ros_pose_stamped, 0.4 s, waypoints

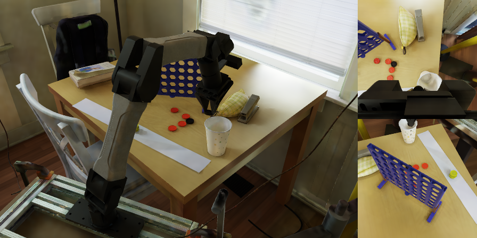R 421 -143 149, 34 -12 -93, -34 -94 0, 28. Camera -405 -364 726, 75 30 -59, 37 -93 0
pose: {position: {x: 0.4206, y: -0.1427, z: 0.1488}, orientation: {x: 0.968, y: -0.168, z: 0.182, w: 0.029}}
gripper: {position: 0.0277}

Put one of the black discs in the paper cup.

pose: {position: {x: 0.4081, y: -0.1790, z: 0.1444}, orientation: {x: 0.962, y: -0.199, z: 0.183, w: 0.039}}
gripper: {position: 0.0120}
